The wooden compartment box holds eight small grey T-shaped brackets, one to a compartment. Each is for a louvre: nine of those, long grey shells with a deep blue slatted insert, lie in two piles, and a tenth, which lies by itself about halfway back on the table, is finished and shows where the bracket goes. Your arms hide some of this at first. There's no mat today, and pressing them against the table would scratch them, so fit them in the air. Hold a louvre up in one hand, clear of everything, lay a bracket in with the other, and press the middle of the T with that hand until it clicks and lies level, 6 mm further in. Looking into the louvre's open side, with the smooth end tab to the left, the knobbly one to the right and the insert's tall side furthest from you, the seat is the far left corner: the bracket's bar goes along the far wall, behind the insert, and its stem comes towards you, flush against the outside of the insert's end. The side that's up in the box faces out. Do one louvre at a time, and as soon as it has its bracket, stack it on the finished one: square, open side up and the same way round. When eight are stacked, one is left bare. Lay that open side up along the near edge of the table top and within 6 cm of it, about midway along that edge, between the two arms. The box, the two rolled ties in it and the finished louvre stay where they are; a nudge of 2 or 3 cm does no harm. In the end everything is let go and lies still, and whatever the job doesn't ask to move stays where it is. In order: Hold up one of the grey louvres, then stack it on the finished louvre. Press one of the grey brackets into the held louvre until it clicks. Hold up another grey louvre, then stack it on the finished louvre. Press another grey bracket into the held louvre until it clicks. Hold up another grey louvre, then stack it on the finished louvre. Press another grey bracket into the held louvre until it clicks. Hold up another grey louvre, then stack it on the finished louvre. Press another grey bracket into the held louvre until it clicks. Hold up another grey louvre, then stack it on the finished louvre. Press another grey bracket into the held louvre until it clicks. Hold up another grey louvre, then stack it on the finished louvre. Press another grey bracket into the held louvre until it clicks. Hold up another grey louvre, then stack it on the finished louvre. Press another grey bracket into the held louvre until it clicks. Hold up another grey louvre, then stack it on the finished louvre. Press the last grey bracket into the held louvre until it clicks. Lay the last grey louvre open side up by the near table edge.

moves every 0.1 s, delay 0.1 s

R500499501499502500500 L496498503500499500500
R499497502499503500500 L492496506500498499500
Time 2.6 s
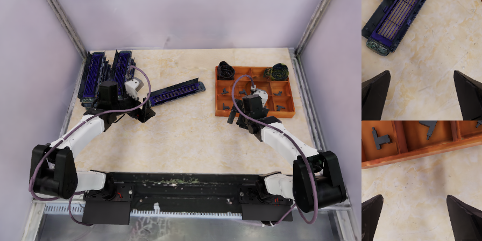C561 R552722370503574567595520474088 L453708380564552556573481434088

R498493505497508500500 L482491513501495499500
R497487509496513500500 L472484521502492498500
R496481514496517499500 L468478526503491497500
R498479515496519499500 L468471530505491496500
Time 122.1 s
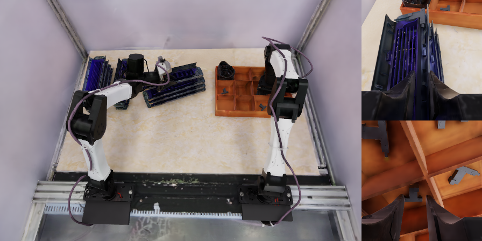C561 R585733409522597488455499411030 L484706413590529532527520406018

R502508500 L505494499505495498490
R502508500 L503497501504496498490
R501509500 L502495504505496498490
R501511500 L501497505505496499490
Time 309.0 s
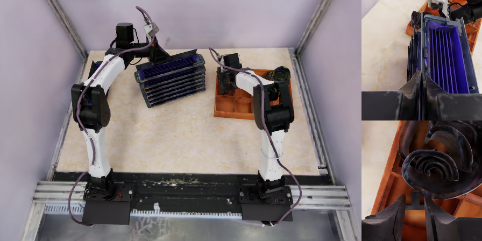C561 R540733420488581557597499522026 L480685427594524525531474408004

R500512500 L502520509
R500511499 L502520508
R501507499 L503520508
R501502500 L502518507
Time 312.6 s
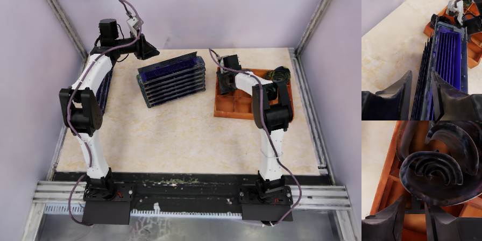C561 R540735420488581557598500521026 L465678431587525542548473416027

L448503508501480501500
L449504507501480502500
L465504505501486501500
L466506506501486501500
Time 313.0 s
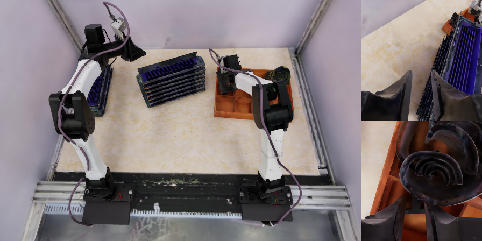C561 R540735420488581557598500521026 L450678432578526557562473426027

L463510505500485501500
L455514504499483501500
L462510504500486501500
L461509504500486501500
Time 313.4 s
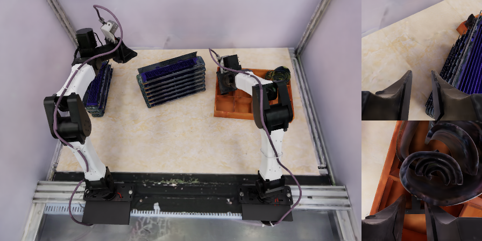C561 R540735420488581557598500521026 L439680433570527566572473436027

L462511503500485501500
L456515502500483501500
L465512502500487501500
L462512503501486501500
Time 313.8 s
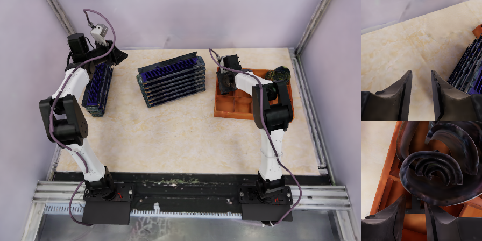C561 R540735420488581557598500521026 L428683434560528575580473446027

L461512502501485501500
L455517500500483501500
L463513500500486501500
L462512500500486501500
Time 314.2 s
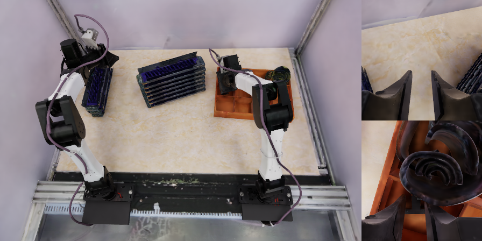C561 R540735420488581557598500521026 L417687434550529582586473457027

L462513499501486501500
L456517498500484501500
L464514498500487501500
L462514498500486501500
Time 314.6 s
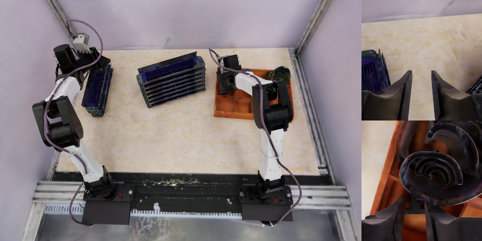C561 R540735420488581557598500521026 L406691434539529587591473469027

L462515497500486501500
L456521495500483501500
L464518495499486501500
L463518496500486501500
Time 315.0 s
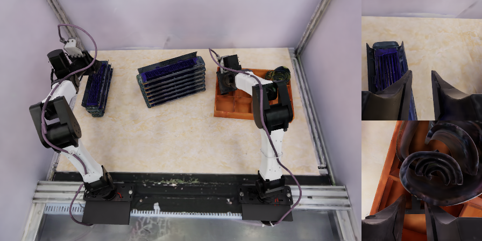C561 R540735420488581557598500521026 L395694433527530592595474481027

L465518497500487501500
L464521496500486500500
L464524495498487500500
L470526496498488499500
